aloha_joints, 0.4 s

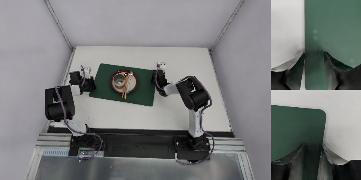R joints 29 118 56 32 20 21, 458 -106 21, 88 9 -48, 2 -99 -14, 29. L joints 12 96 40 9 21 7, 369 336 23, 69 -20 -69, -12 -98 16, 32. Camera -166 15 950, 49 2 -87, 3 -100 -1
[0.218, 1.676, 0.701, 0.163, 0.363, 0.130, 0.36, 0.505, 2.062, 0.972, 0.551, 0.351, 0.363, 0.34]

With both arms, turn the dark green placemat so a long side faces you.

[0.156, 1.601, 0.579, 0.137, 0.308, 0.013, 0.35, 0.445, 2.166, 1.138, 0.508, 0.135, 0.288, 0.35]
